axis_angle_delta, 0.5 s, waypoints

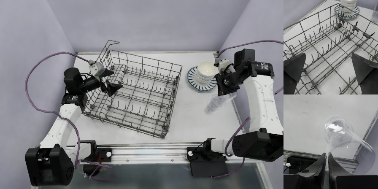R 252 -347 236, 35 3 -94, 26 -96 7, 6. L 314 168 277, 52 -85 -8, -85 -52 -1, 88. Camera -111 43 856, 50 0 -87, -1 -100 0

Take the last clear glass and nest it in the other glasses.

right position: 0.7 -0.1 -1.6; rotation: -0.35 -0.84 0.42 0.9; gripper: 0.0
left gripper: 8.8
